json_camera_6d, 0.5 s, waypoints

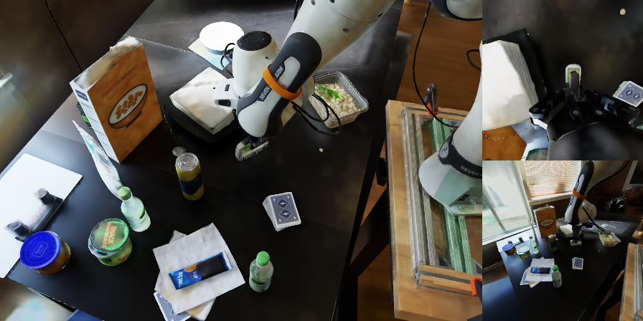R 26 -51 1003, 1 54 84, 60 67 -44, 20. Camera 856, 0 -56 -83
{"arm": {"position": [0.026, -0.051, 1.003], "rotation": [0.803, -0.505, 0.316, 0.596, 0.674, -0.437], "gripper": 0.020}}

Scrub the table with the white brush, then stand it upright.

{"arm": {"position": [0.014, -0.046, 1.006], "rotation": [0.808, -0.489, 0.329, 0.589, 0.668, -0.455], "gripper": 0.000}}
